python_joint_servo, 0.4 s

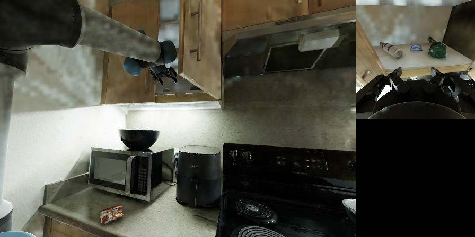R joints -187 -91 76 -140 -90 0, 650 63 691, 90 -10 -42, -11 -99 0, 85. Camera -92 -301 420, 93 37 7, 37 -93 4
arm.servo_j([-3.257, -1.582, 1.318, -2.445, -1.563, -0.005])
arm.gripper.move(0.085)

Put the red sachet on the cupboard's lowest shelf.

arm.servo_j([-3.132, -1.789, 1.632, -2.472, -1.746, 0.109])
arm.gripper.move(0.074)
